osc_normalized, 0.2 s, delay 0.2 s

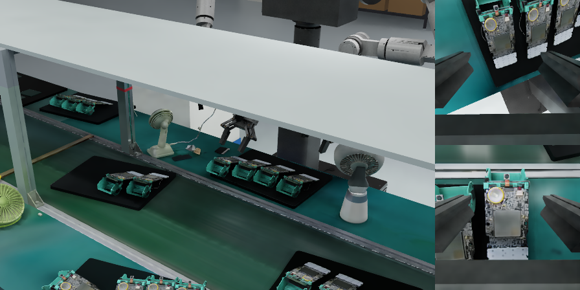R 376 -43 91, 64 -7 -77, -5 -100 5, 72. L 328 256 175, -2 -27 -96, -29 -92 26, 72. Camera 1783 984 934, -71 -55 -43, -61 79 0

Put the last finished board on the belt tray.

[0.030, -0.012, -0.133, 0.000, 0.000, 0.000, -1.00, 0.000, 0.000, 0.000, 0.000, 0.000, 0.000, -1.00]
